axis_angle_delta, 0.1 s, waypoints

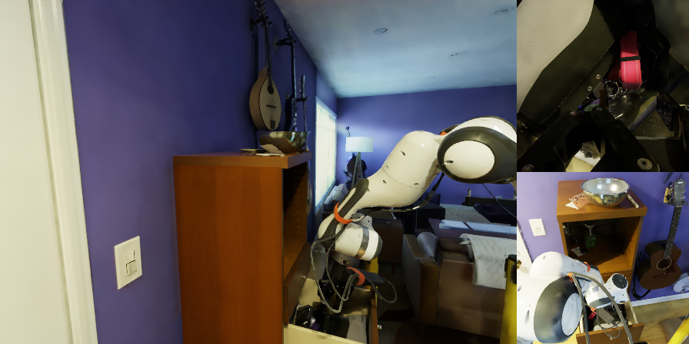R 542 -29 71, 18 27 -95, 39 87 32, 50. Camera 142 705 643, 70 -70 -12, -71 -70 -2

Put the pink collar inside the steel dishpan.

position: 2.0 2.1 -2.0; rotation: 0.21 0.52 -0.83 5.0; gripper: 5.0
